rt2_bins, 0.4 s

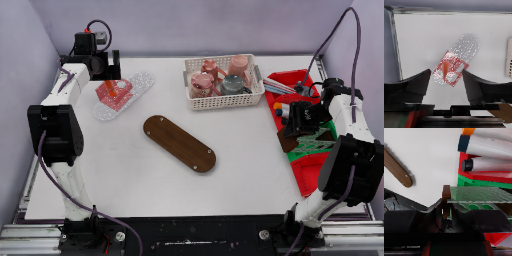R 300 -326 117, 28 39 -88, 13 -92 -37, 19. L 541 311 138, 68 0 -73, 2 -100 2, 90. Camera -173 2 946, 52 -1 -86, -1 -100 0

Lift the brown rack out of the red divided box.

0 127 130 172 128 127 128 255 109 122 165 132 129 123 0
